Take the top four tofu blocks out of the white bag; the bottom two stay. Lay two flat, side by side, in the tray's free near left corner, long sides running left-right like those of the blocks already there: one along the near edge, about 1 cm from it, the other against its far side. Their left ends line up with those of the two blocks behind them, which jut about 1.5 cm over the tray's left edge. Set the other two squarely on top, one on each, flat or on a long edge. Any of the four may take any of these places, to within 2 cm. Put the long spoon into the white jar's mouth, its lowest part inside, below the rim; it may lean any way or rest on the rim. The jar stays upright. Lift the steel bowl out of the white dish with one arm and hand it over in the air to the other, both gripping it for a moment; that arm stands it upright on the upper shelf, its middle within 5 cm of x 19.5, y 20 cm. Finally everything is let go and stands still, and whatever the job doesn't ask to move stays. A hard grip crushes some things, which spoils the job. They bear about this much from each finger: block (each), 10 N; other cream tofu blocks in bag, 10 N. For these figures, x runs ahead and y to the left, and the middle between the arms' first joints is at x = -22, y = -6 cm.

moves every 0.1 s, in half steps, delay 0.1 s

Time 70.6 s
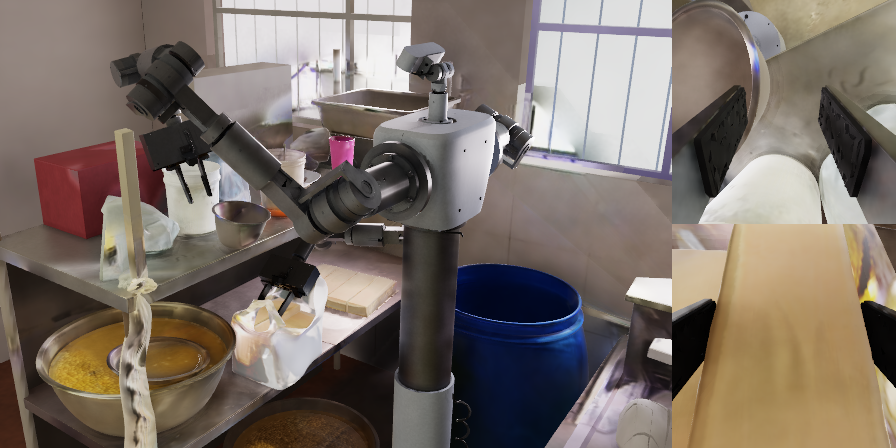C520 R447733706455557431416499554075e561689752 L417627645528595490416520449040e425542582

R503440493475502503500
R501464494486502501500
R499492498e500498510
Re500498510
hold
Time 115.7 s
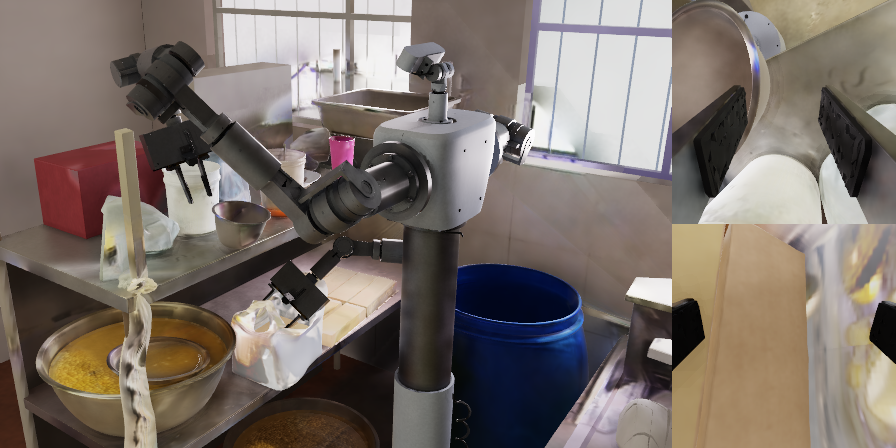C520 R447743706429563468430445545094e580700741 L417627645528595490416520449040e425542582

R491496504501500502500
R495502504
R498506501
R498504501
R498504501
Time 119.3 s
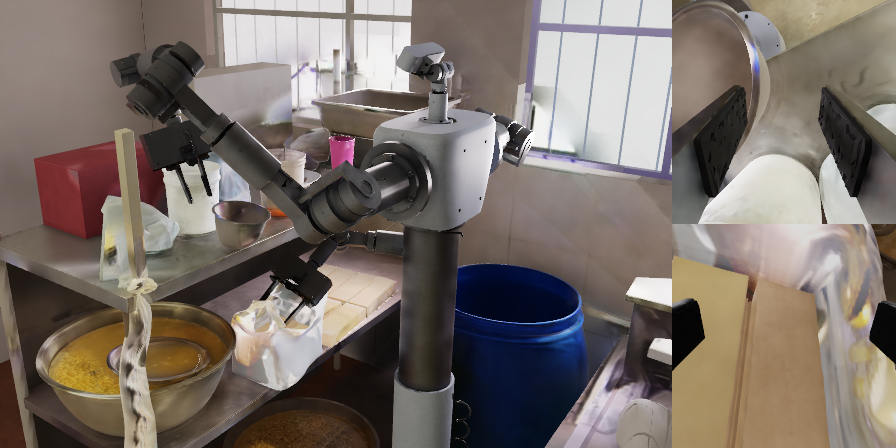C520 R452734702440559445421467551094e578698749 L417627645528595490416520449040e425542582

R524500485493500493500
R524500485493500493500
R515500489495500496500
R515504489
R519504486498500497500
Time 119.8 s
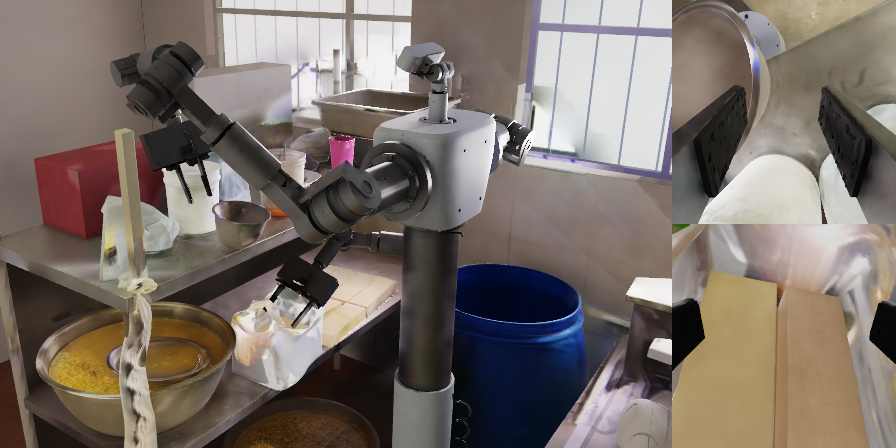C520 R457734699443558442419474553094e580699749 L417627645528595490416520449040e425542582

R521506485
R522506486500502497500
R522506486499502496500
R518506487
R516506488
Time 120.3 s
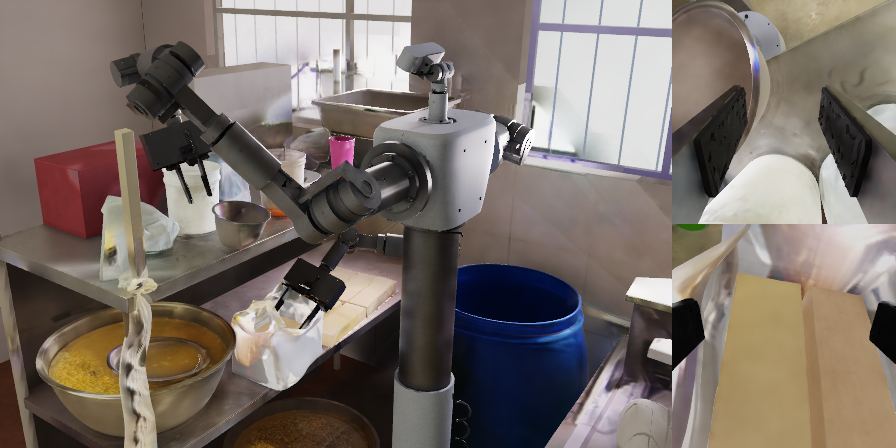C520 R464736695445560442419477553094e585701747 L417627645528595490416520449040e425542582

R510502493499500498500
R503508498500500497500
R500514500
R500514500502502499500
R500512497503502498500
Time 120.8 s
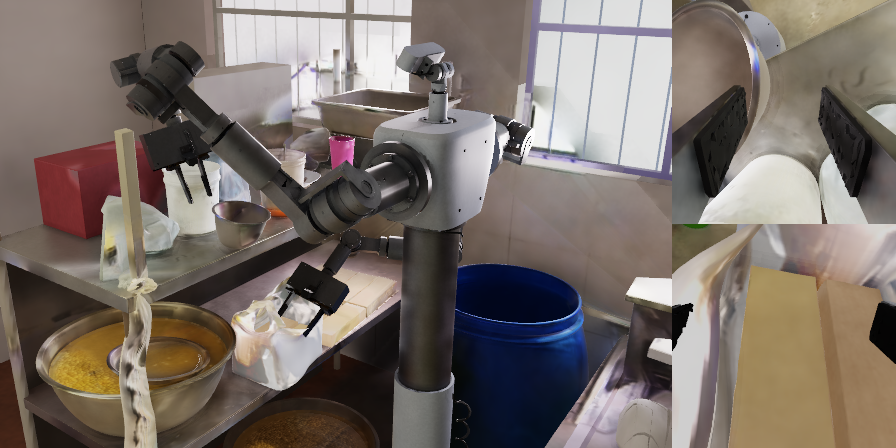C520 R465739694446561442418478554094e586702746 L417627645528595490416520449040e425542582

R499510498
R500510500
R500510500502500499500
R500508500
R499506498
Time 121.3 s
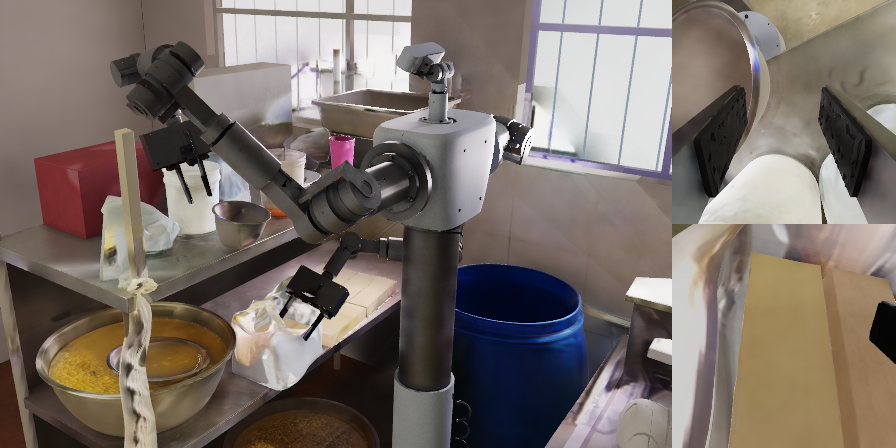C520 R466742694446563444418478553094e586702746 L417627645528595490416520449040e425542582

R499506498502502499500
R500506500
R498504501
R497504500
R499504498
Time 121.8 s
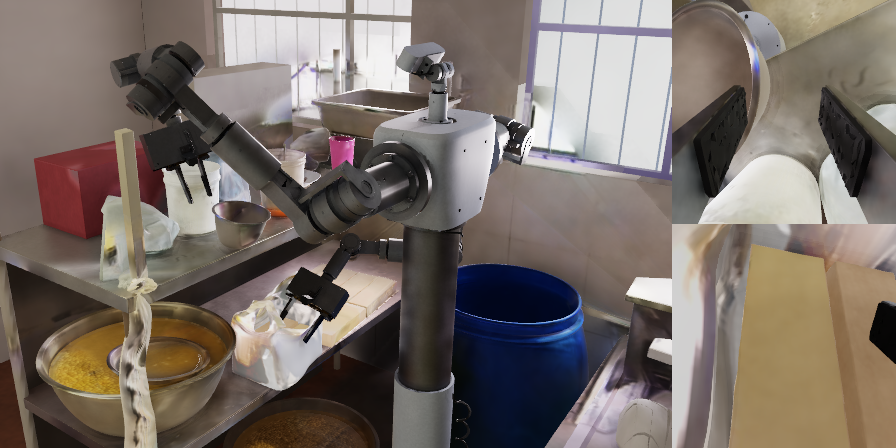C520 R466744694446564445419478554094e586702745 L417627645528595490416520449040e425542582

R500502500
R500504500502500499500
R500504500
R499504498
R499504498
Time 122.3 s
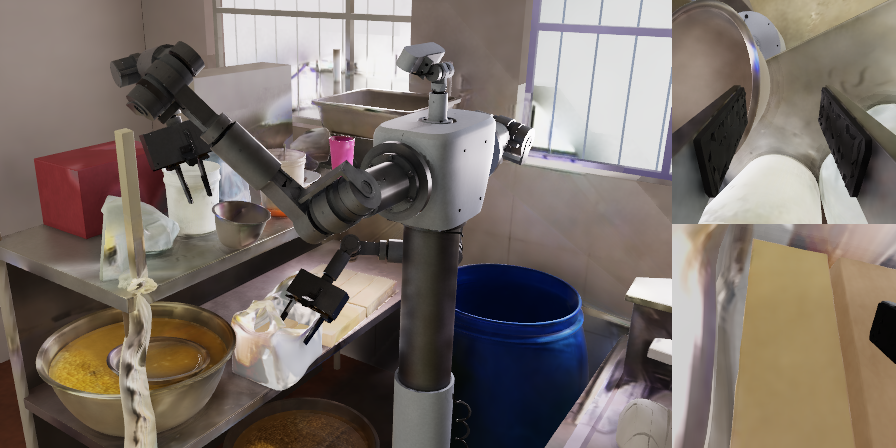C520 R466745694447565445418478553094e586702745 L417627645528595490416520449040e425542582

R500504500
R498504501502500499500
R497504500
hold
hold
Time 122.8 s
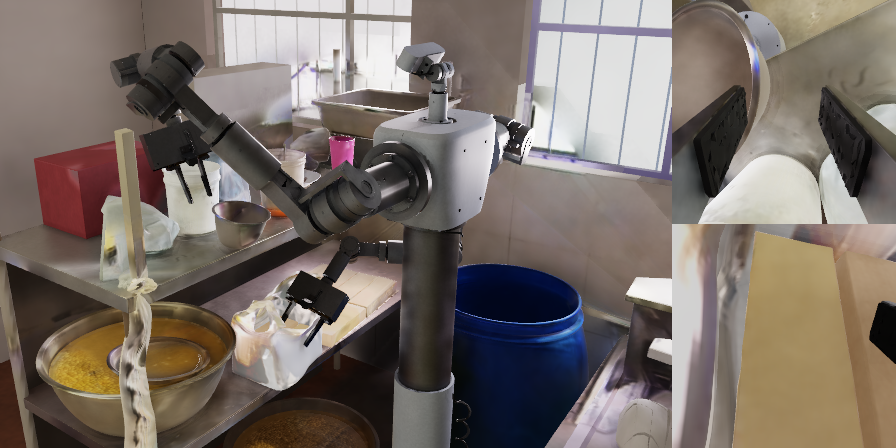C520 R466746694447565446418478553094e586702744 L417627645528595490416520449040e425542582

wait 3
R497508502504502499494
R492518506509504499494
R492518506509504499500
R492514503509502499500
R494514502506502498500
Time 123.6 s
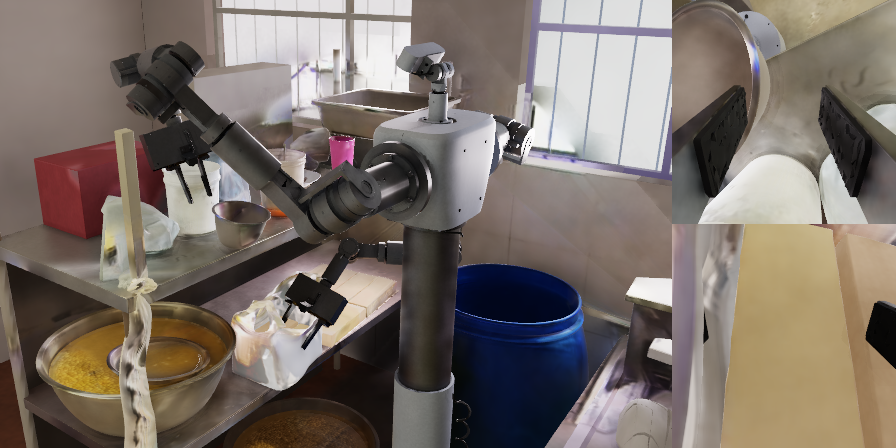C520 R465750695447569451419476554090e585702743 L417627645528595490416520449040e425542582

R498514501506502498500
R498514501506502498500
R499510498
R499508498502500499500
R500510500503500498500
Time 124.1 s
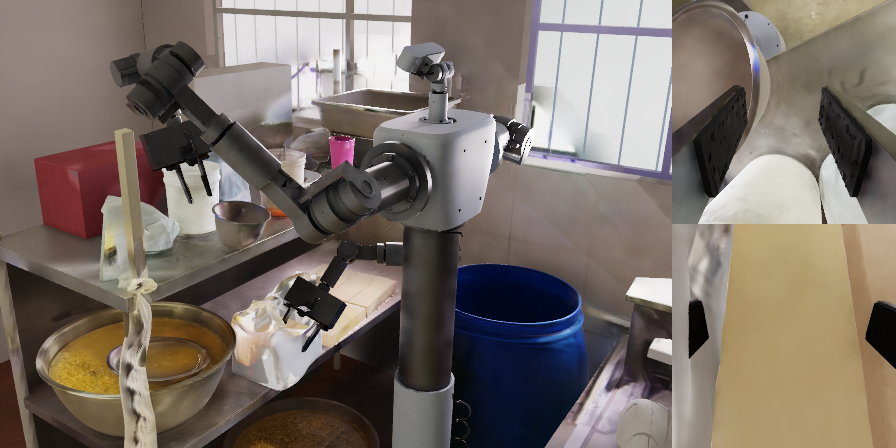C520 R464753695448572455419475554090e584701741 L417627645528595490416520449040e425542582

R500508500
R500504500
R502502499
R503498498
R505498496
R505496496496500491500
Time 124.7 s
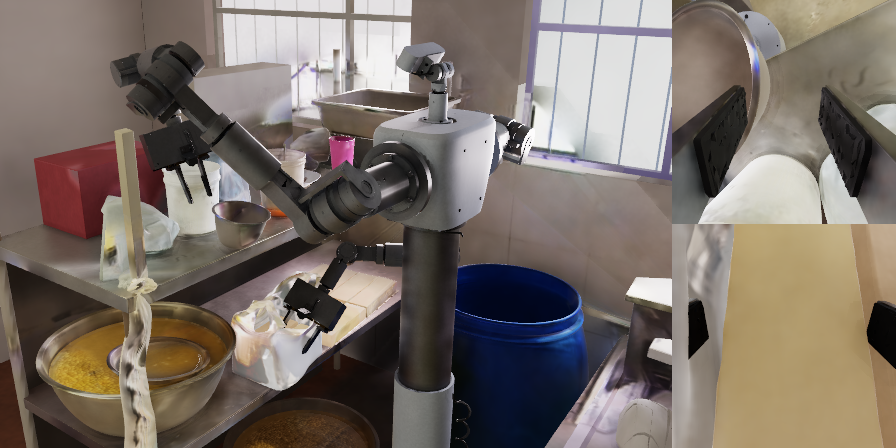C520 R464754695448573456419475553090e583701741 L417627645528595490416520449040e425542582

R505494496491500484500
R503492498488500479500
R500492500486502478500
R497496500489502485500
R498500501495500494500
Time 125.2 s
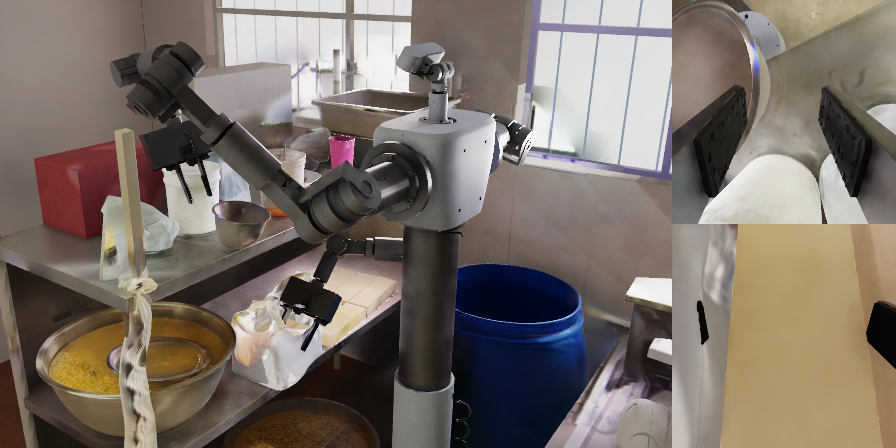C520 R464752695459576449417492556090e576698742 L417627645528595490416520449040e425542582

R498502501
R500504500
R500504500
R497504500502500499500
R497504500e491494509
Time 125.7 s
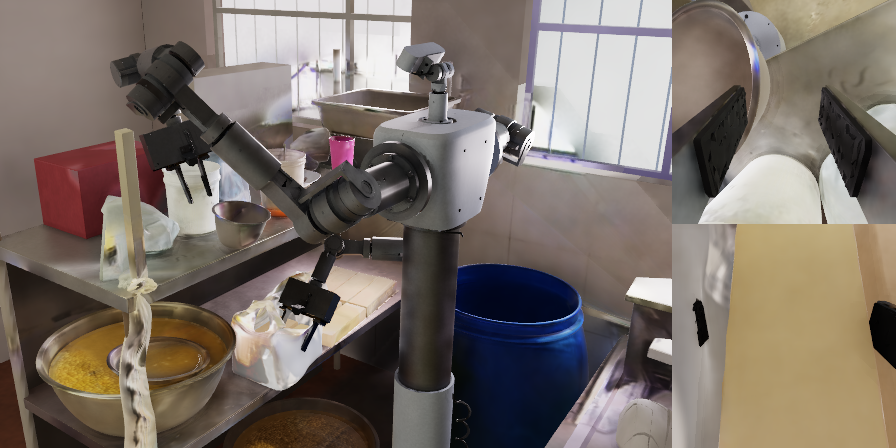C520 R464753695460576448417495556090e574698742 L417627645528595490416520449040e425542582

Re495496511
hold
hold
hold
R503500498502500499500
R503500498
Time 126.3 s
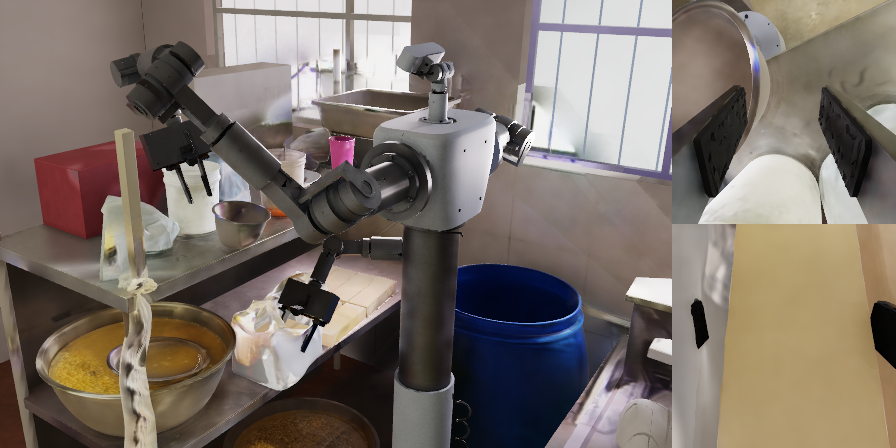C520 R464754694461576449417495555090e573697743 L417627645528595490416520449040e425542582

R503498498
hold
R504496499504498502500
R506494498505498504500
R503496498
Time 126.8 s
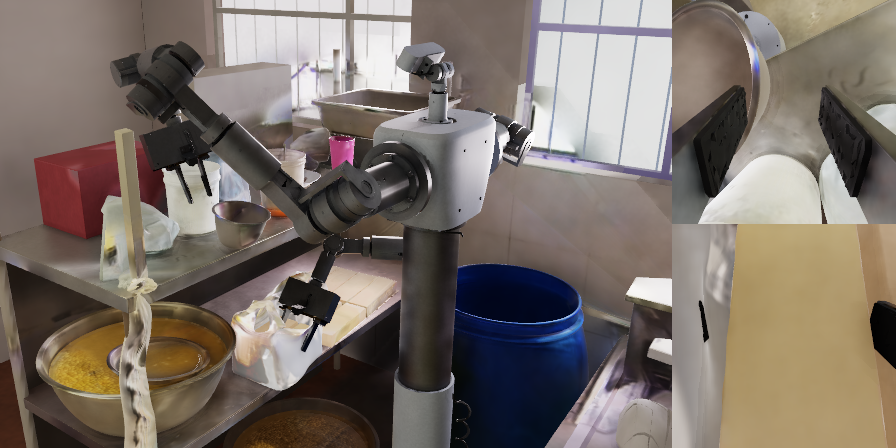C520 R465753694460577450417493555090e573697743 L417627645528595490416520449040e425542582

hold
hold
hold
R500500500498500501486
R498500501500500503486
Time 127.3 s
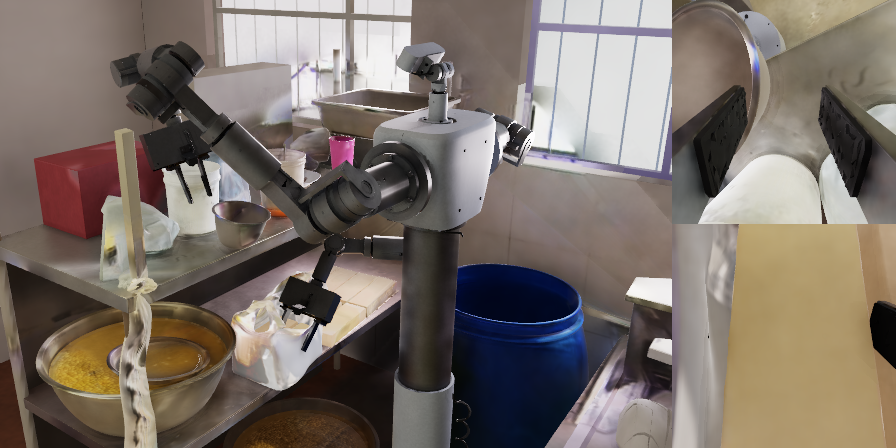C520 R465752694460577451417492555086e574698743 L417627645528595490416520449040e425542582

R497500502501500502494
R497500502
R497498502
R497498502498500501500
hold
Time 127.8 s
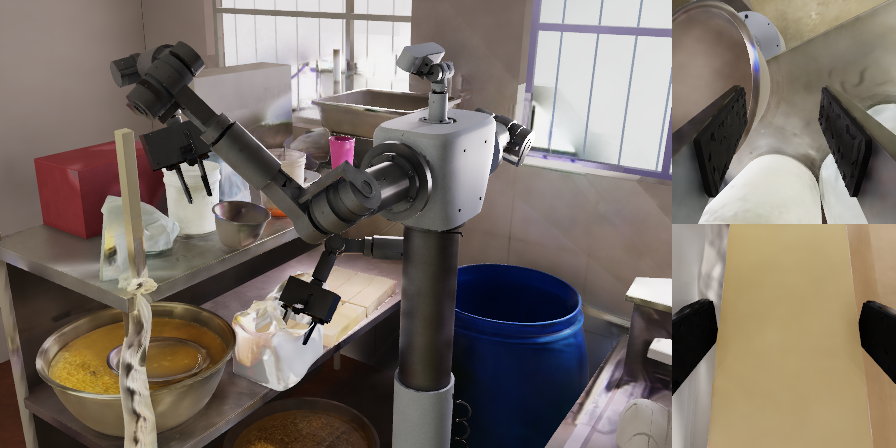C520 R464752694459577450417491555078e574698744 L417627645528595490416520449040e425542582

hold
hold
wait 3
R497500500506500508500
R497498500511500515500
R502496499512500516500
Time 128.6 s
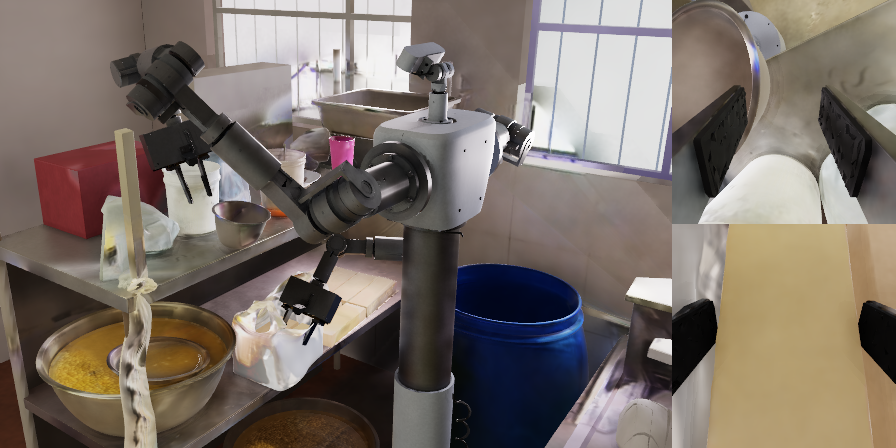C520 R464752694456576452417487555078e576698743 L417627645528595490416520449040e425542582

R503494500511500519500
R503494500510500517500
R503494500511500515500
R502496499509500513500
R503498498508500511500
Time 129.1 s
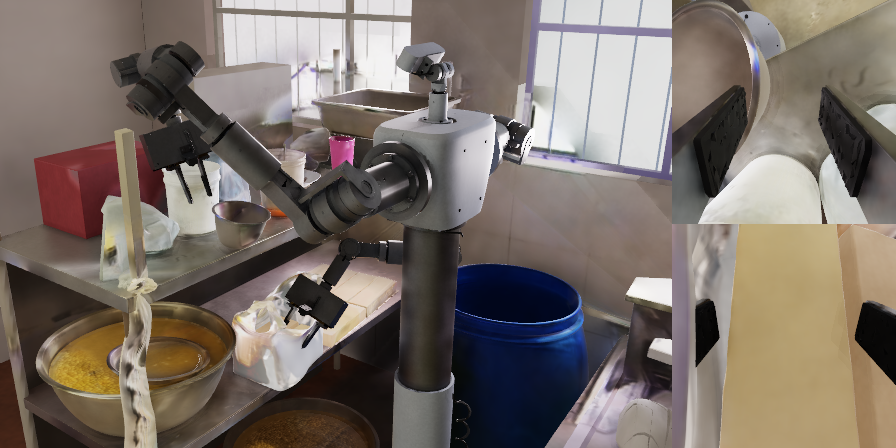C520 R465750693445573459421469552077e585702742 L417627645528595490416520449040e425542582

R504498499508500511500
R503500500505500506500
hold
hold
hold
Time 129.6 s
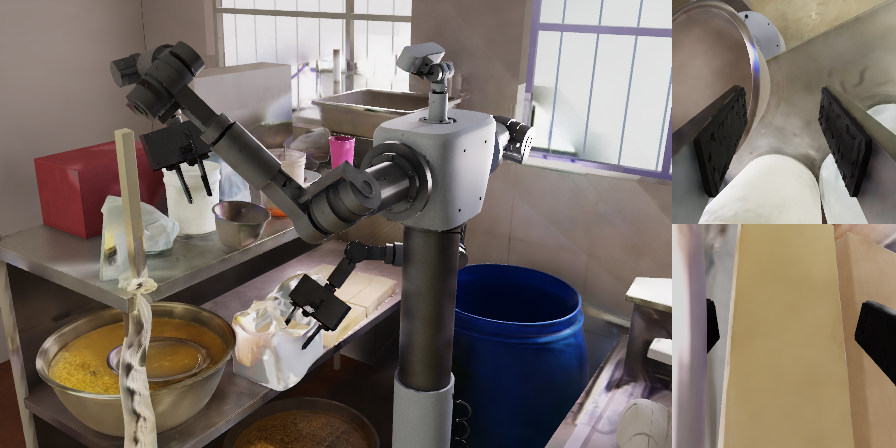C520 R465750693440571463423462551077e589703741 L417627645528595490416520449040e425542582

hold
R497504502496500495512
R495506504491500491512
R494504505491500491500
R495504504494498492500
R497506502495498494500
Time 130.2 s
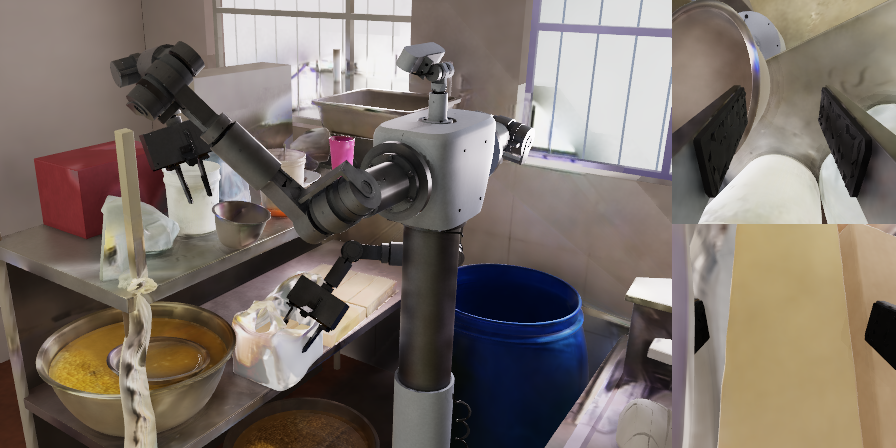C520 R465752694445572459421469552089e586702742 L417627645528595490416520449040e425542582

R497506502494500495500
R497506500494500495500
hold
R500500500
R500504500499500498500
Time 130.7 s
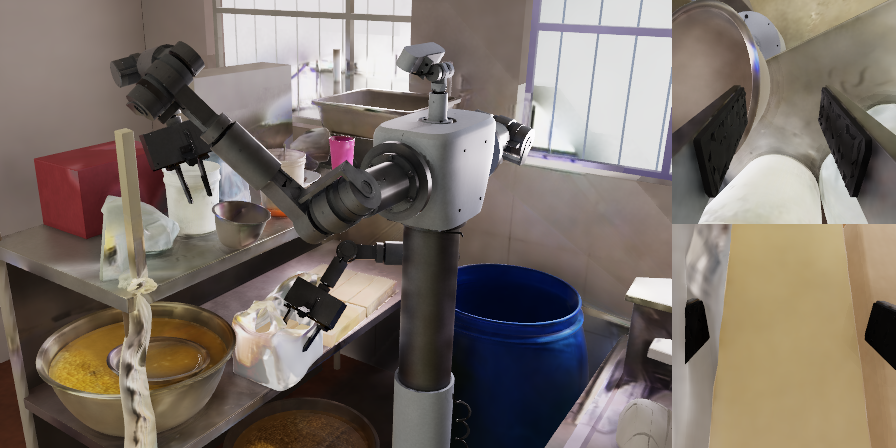C520 R464753694448573456419474553089e583701743 L417627645528595490416520449040e425542582

R500506500
R500504500499500498500
R500504500
R500504500499500498500
hold
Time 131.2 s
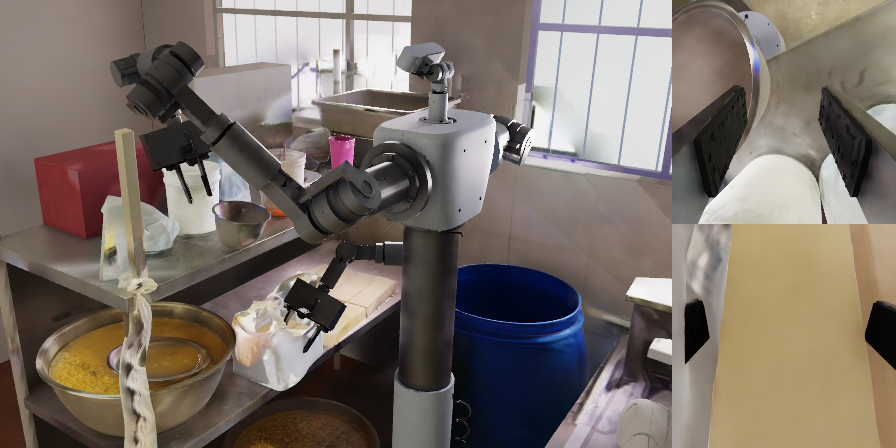C520 R465754694449573455419476553089e582701743 L417627645528595490416520449040e425542582

R500498500493500487500
R502496499486500478500
R500496497488500479500
R500500497491500481500
R499500498496502488500
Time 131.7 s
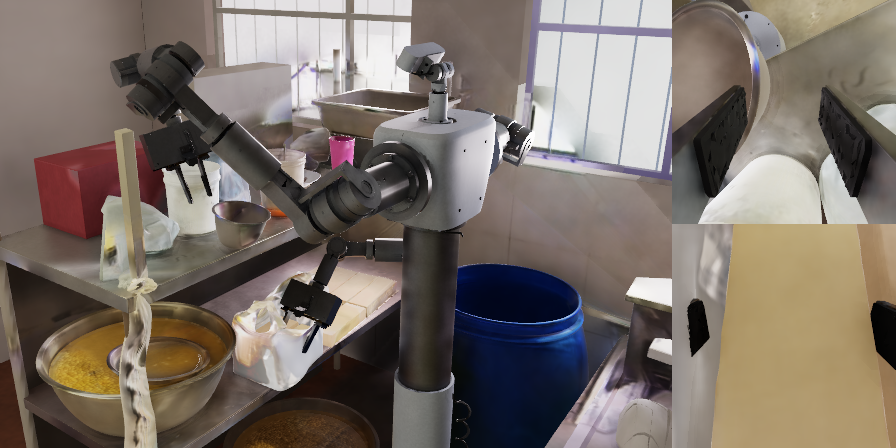C520 R465754694459576449417492555089e576698744 L417627645528595490416520449040e425542582

hold
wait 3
R502500499
R503498498
R503498498501498502500
R505500496
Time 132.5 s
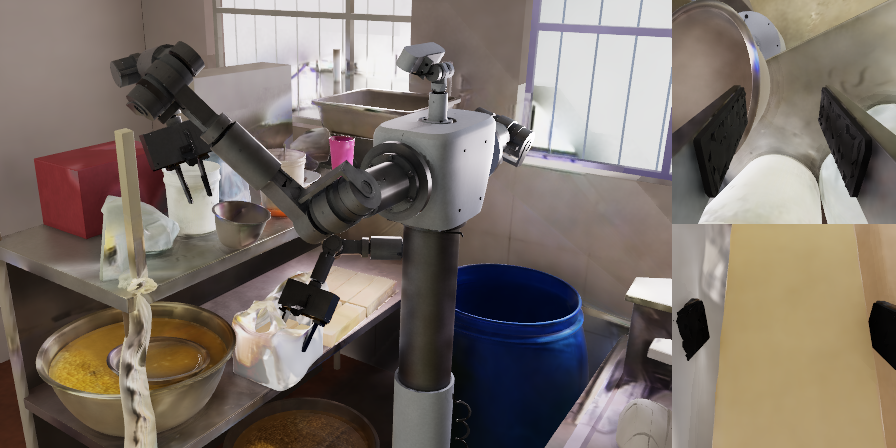C520 R464754694461577449417495555089e573697744 L417627645528595490416520449040e425542582

R506500498
R504498499
R503496498502500503500
R505492496504500505500
R505496496
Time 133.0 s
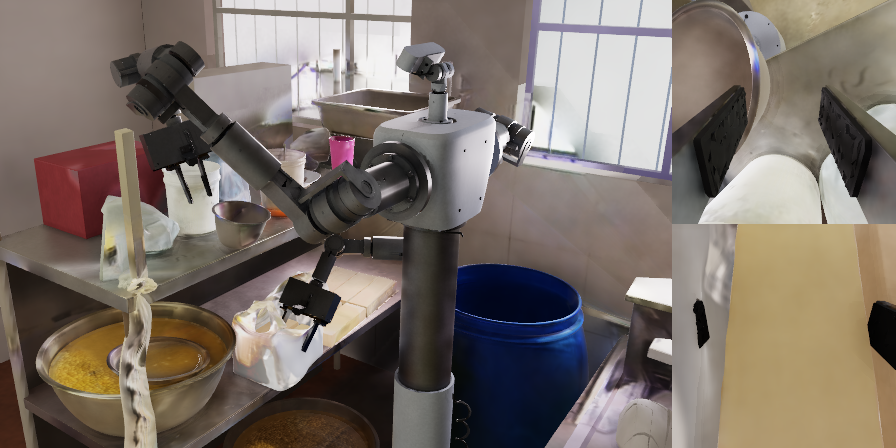C520 R465753694460577450417492555089e574697744 L417627645528595490416520449040e425542582

hold
hold
hold
R500500500500500500486
R498500501500500500486
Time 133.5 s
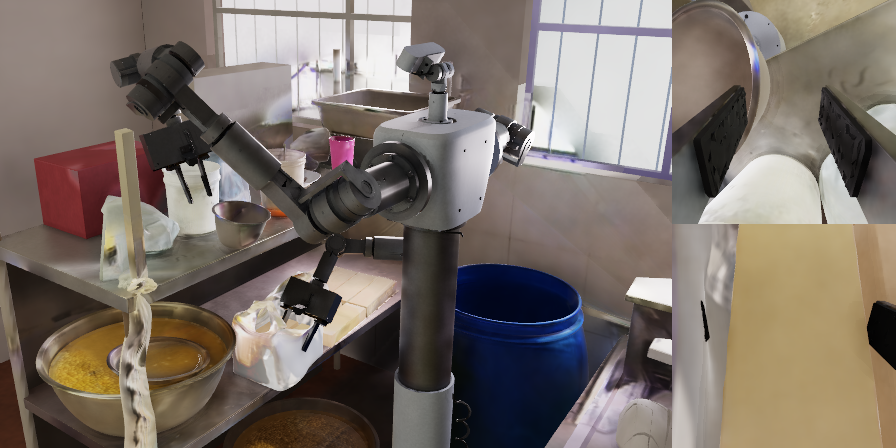C520 R465752694459576450417491555085e575698744 L417627645528595490416520449040e425542582

R497498502501500502494
R498500504
R497500502
hold
hold
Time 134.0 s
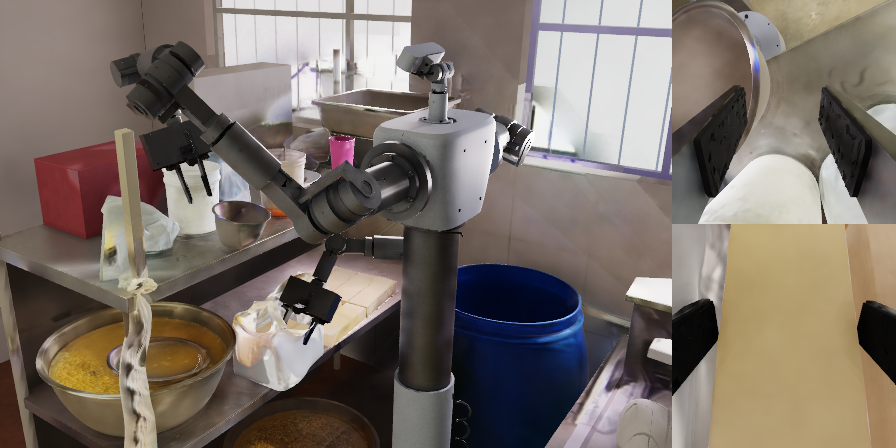C520 R465752694459576450417491555077e575698744 L417627645528595490416520449040e425542582

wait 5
R500500500502500506500
R500502500505500511500
R500500500508500511500
R500496500508500511500
R502494499508500511500
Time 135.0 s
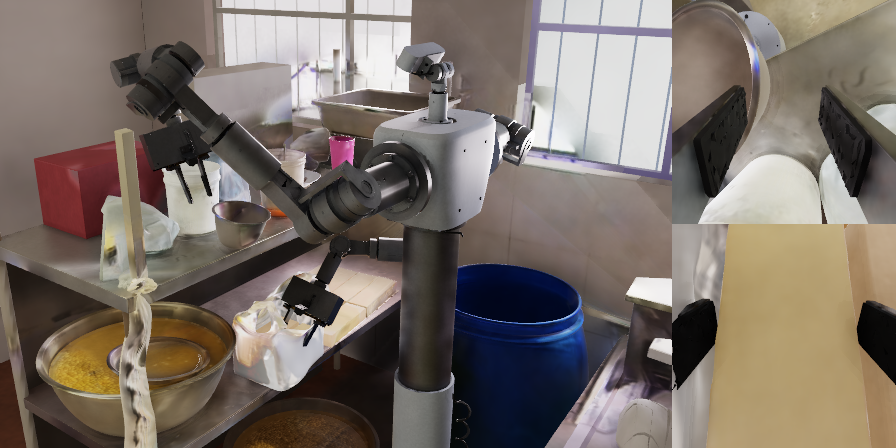C520 R465752694454575454418483555077e578699744 L417627645528595490416520449040e425542582

R502492499508500511500
R501496502505500506500
hold
hold
hold
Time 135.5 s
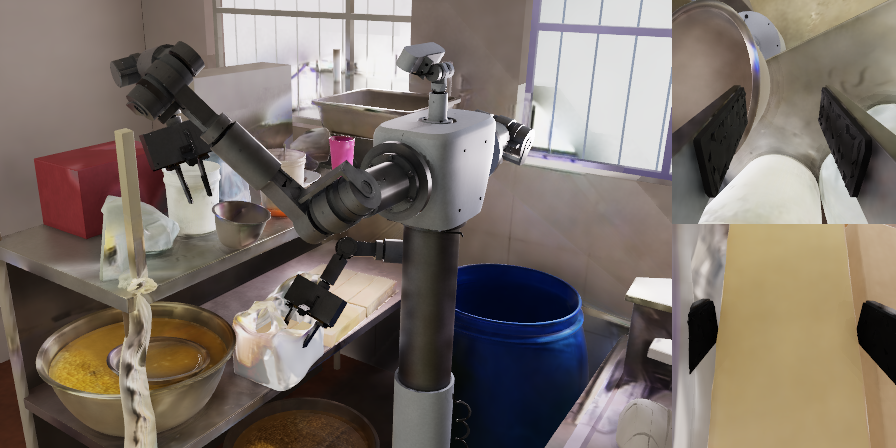C520 R465751694449575457419475554077e583701743 L417627645528595490416520449040e425542582

R499494498503500508500
R499490496508498514500
R502492496509498516500
R504494495510500517500
R502496496512500516500
R505498496512500516500
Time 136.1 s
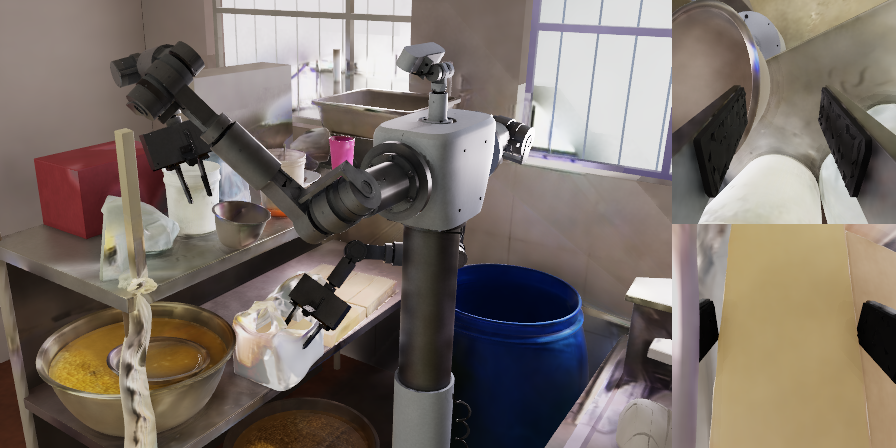C520 R466750693439570464424460551078e590703742 L417627645528595490416520449040e425542582

R505498496510500517500
R504498499509498516500
R504500499508498511500
R503500498507500510507
R503500498506500508500
